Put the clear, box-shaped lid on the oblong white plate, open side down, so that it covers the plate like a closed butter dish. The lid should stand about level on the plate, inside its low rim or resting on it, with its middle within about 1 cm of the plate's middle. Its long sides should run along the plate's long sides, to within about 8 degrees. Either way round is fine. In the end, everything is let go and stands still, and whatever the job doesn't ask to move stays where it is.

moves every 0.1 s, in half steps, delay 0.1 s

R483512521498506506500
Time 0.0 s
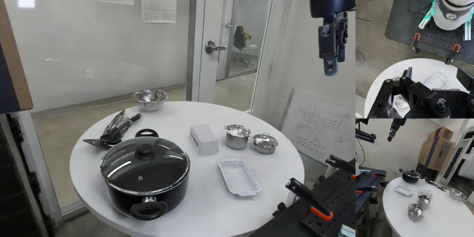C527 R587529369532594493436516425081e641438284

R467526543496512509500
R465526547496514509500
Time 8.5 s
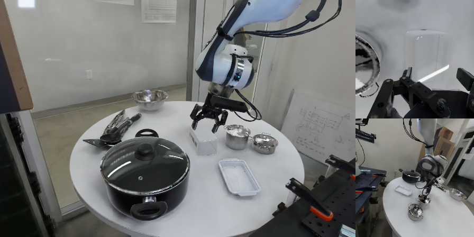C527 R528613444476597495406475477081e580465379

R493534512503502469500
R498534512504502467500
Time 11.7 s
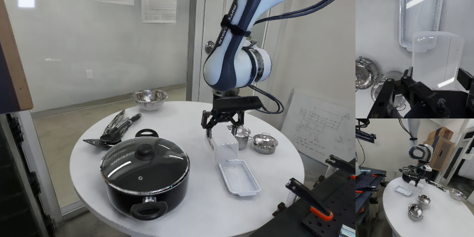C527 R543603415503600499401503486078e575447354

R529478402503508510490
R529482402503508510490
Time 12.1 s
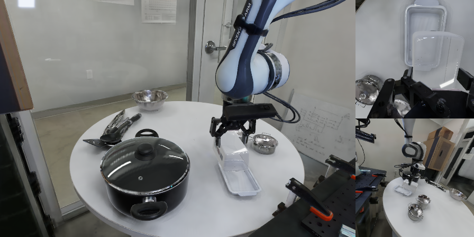C527 R549603400502600498401502489078e578443350

R522486442505504508490
R519490456503502510490
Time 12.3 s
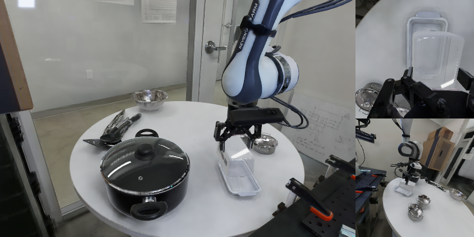C527 R551604396502600499401502490078e578442349

R514502469503502508490
R509510482504502506490
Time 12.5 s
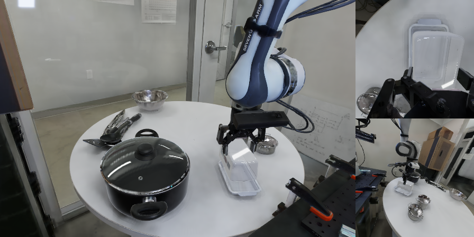C527 R552605393502600498400502491078e579442349

R507510494504500506490
R499512504504498506490
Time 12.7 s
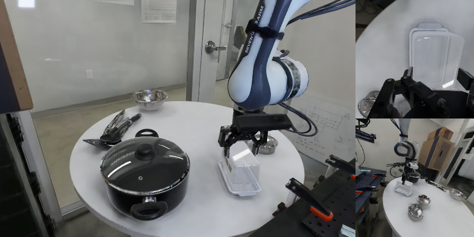C527 R552605392502600498400502492078e578442350

R494512511504498506490
R493508512504498506490
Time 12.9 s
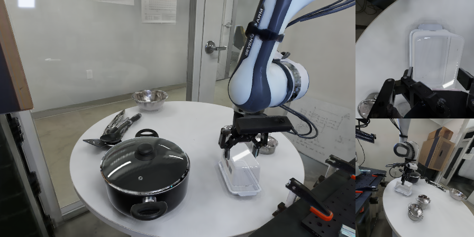C527 R552607392502600498400502492078e578443350

R498498506505498504490
R504490500
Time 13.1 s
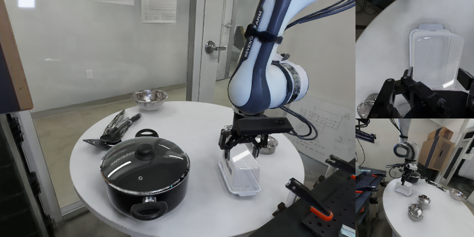C527 R553607392502600498400502492078e578443351

R504488500503496503490
R504488500503496503490
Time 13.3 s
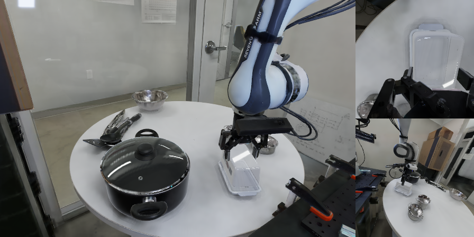C527 R553607392502600498400502492078e578443351

R502488501505496504490
R502488501505496504490
R502488501505496504490
R503488499
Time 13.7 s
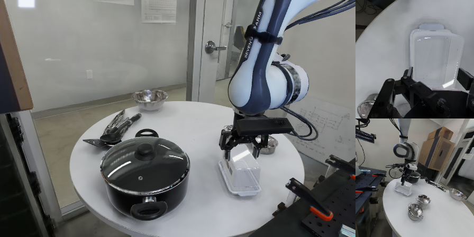C527 R553607392502600499400501491078e578443351

R501488498
R499490497
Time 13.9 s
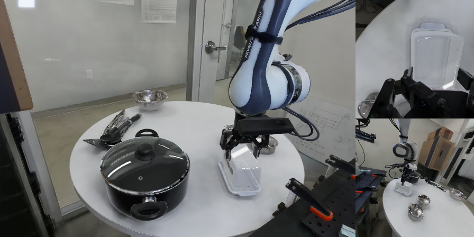C527 R553606393501600500400501491078e578443350

R497492497
R496496499
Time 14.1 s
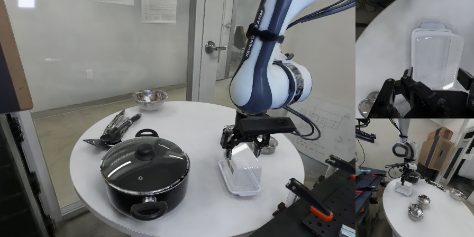C527 R553606392500600500400500490078e579442350

hold
hold
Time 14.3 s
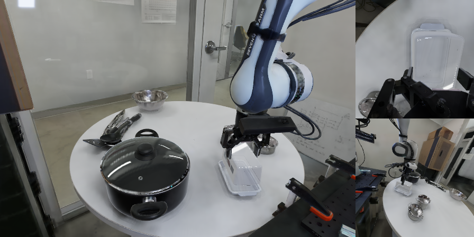C527 R553605392500600500400500490078e579442350

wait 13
R501508503500502500490
R500514504
R500518506499504502490
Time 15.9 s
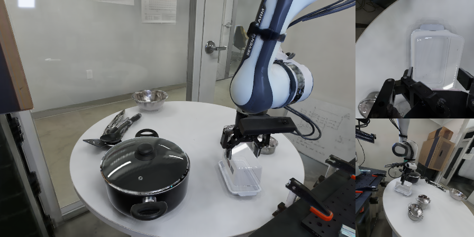C527 R553606392500600500400500491078e579442350

R500516506
R499518508
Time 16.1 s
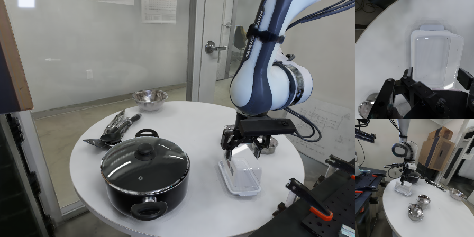C527 R554607392500600500400500492078e578443352

R499518508
R497514507
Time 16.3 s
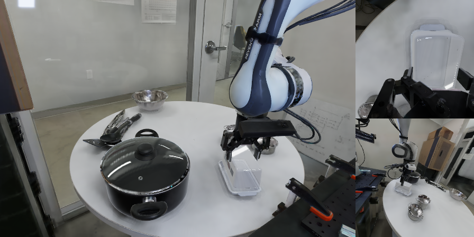C527 R554608392500600500400500493078e578444353

R498508506
R498504506
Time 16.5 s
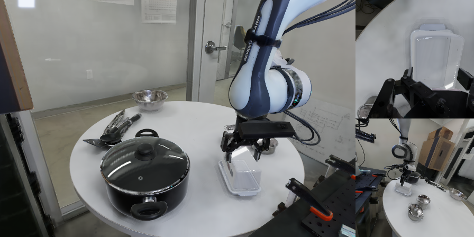C527 R554609392500600500400500493078e578445353

R496502505
R496500505
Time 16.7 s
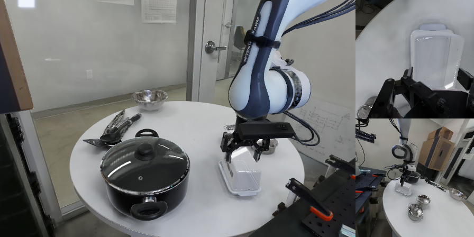C527 R553609392500600500400500493078e578445353

R498500506
R498500506
hold
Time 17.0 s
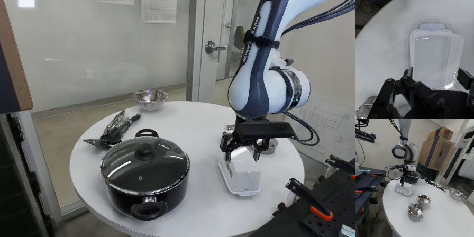C527 R553609392499600500400499492078e578445354

hold
hold
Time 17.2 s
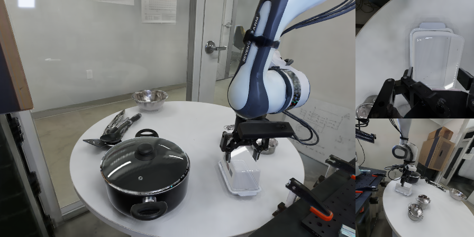C527 R553609393499600500400499492078e578445354

hold
R500506500
R500510500
R499516502
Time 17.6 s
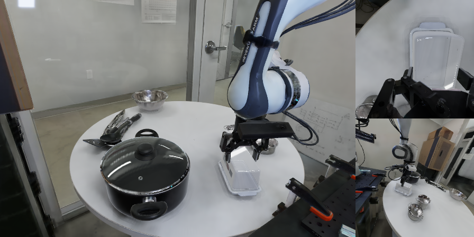C527 R553610393499600500400499492078e577445354

R499520502
R499518502
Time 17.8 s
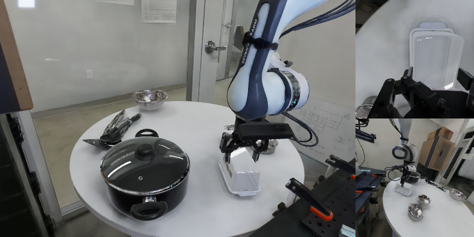C527 R553611393499600500400499492078e577446355

R499516502
R499504502
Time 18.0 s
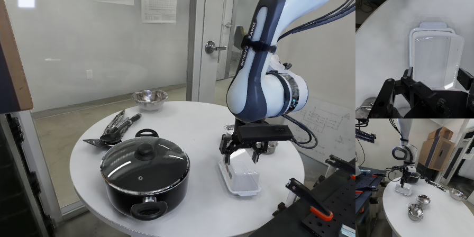C527 R553612393499600500400499492078e577447356

R499496502
R499496502500502500514
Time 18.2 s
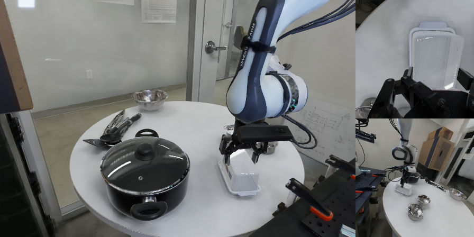C527 R553612393499600500400499492078e577447356

R500496500
R502496501
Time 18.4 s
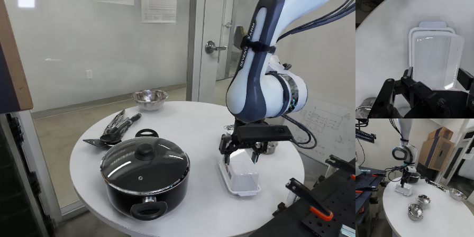C527 R553612393499600500400499492080e577447356

R502496501
R503496499
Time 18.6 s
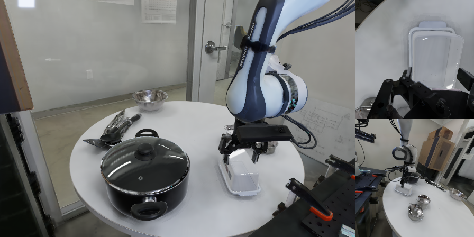C527 R553612393499600500400499492081e577447356

R503496499
R503496499
R503496499
R503496499
R503496499
R503496499
R508452479
R511406459
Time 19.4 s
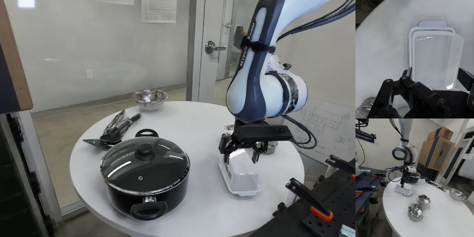C527 R553611394499600500400499492081e577446355

R506372466
R497352475
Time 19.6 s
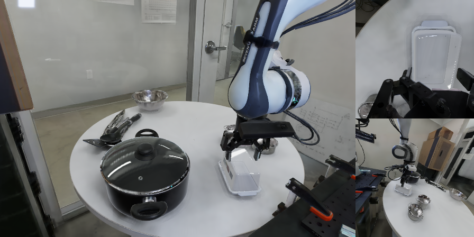C527 R554602393500600502400500492081e581440347

R492374488
R495406496
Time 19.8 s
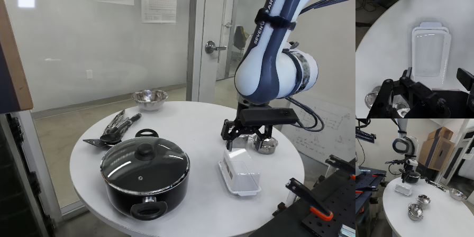C527 R552592394499600501400499492081e588434341

R502448494
R507478492
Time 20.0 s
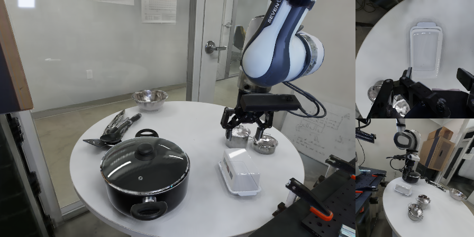C527 R552588394498600501400498493081e592432339

R506496489
R506502489
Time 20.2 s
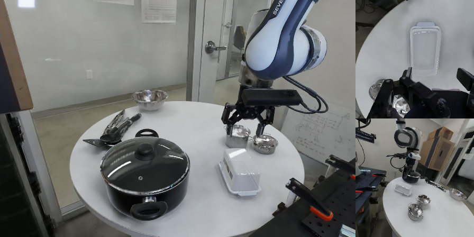C527 R553587394497600500400497493081e594432338

R504502491
R503500493
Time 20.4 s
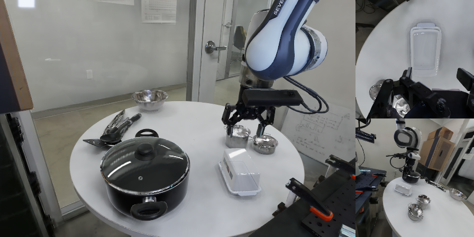C527 R553587394498600500400498493081e594432338

R502500494
R501500496
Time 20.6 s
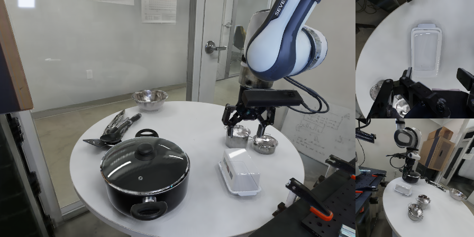C527 R553588393499600500400499493081e594432338

hold
hold
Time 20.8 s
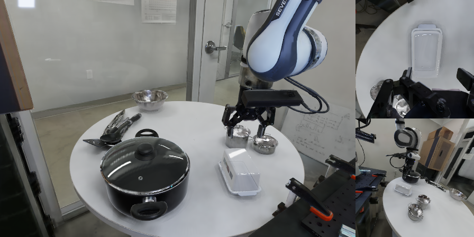C527 R553588393499600500400499493081e594432338

hold
hold
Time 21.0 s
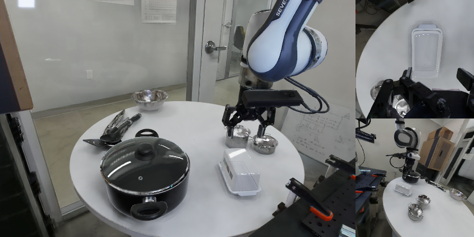C527 R553588393499600500400499493081e594432338

hold
hold
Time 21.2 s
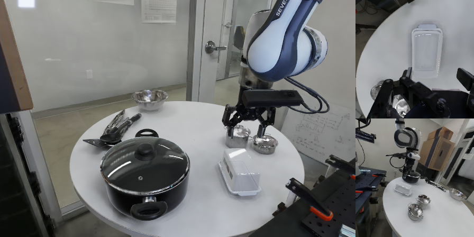C527 R553588393499600500400499493081e594432338

hold
hold
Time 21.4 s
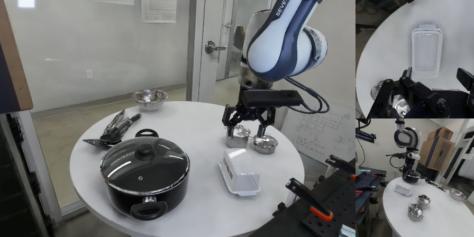C527 R553588393499600500400499493081e594432338

hold
hold
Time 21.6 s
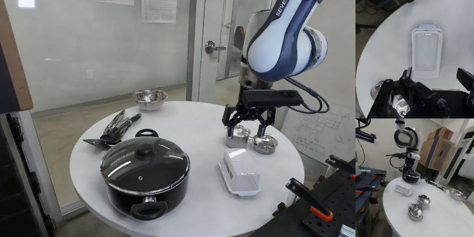C527 R553588393499600500400499493081e594432338

hold
hold
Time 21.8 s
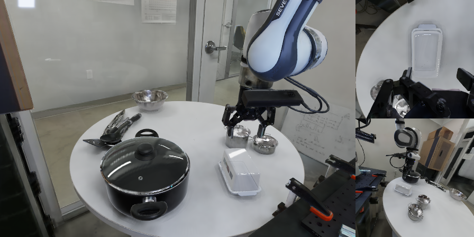C527 R553588393499600500400499493081e594432338

hold
hold
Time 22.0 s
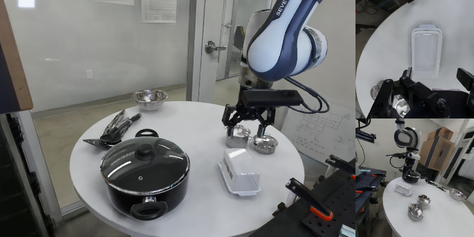C527 R553588393499600500400499493081e594432338

done
